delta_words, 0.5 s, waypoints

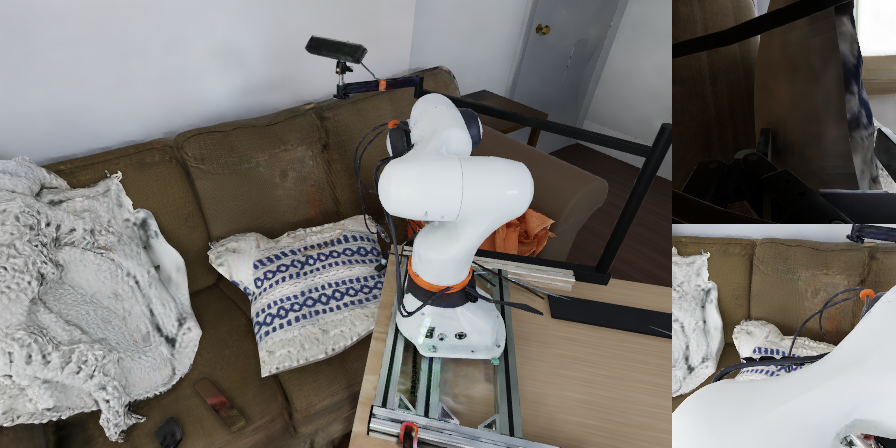R 128 925 973, -75 15 -64, -16 -99 -5, 77. Camera 1041, 0 59 80, 100 0 0

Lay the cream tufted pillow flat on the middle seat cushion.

R right 8 down 17 away 7 tipaway 3 ccw 1 tipright 3 open 11
